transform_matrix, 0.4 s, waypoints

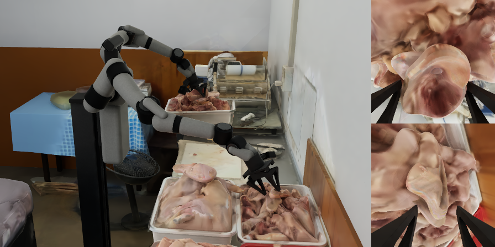R 650 -458 159, 54 -17 -83, 71 -43 55, 56. L 317 488 218, 26 36 -89, -80 59 0, 89. Camera 509 -1748 861, -11 93 -34, 99 12 0
right matrix: 0.445 0.714 0.540 0.650 0.888 -0.429 -0.166 -0.458 0.113 0.553 -0.825 0.159; gripper: 0.056
left matrix: -0.531 -0.805 0.265 0.317 -0.718 0.594 0.364 0.488 -0.450 0.003 -0.893 0.218; gripper: 0.089

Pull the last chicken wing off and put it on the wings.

right matrix: 0.447 0.717 0.535 0.631 0.889 -0.422 -0.176 -0.443 0.100 0.555 -0.826 0.195; gripper: 0.057
left matrix: -0.536 -0.804 0.256 0.314 -0.720 0.594 0.358 0.484 -0.440 0.008 -0.898 0.228; gripper: 0.090
